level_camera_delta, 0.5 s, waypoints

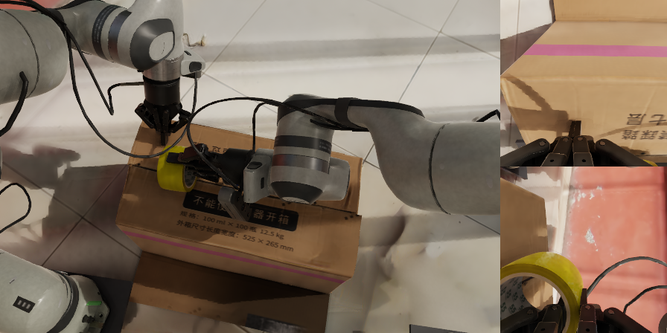R -156 783 365, -96 19 20, -19 -98 4, 16. L -200 862 457, -9 90 -42, 98 0 -21, 0. Camera 1151, 0 91 41, 100 0 0

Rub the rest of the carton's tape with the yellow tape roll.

R595507478499500498484 L500505499500500500501
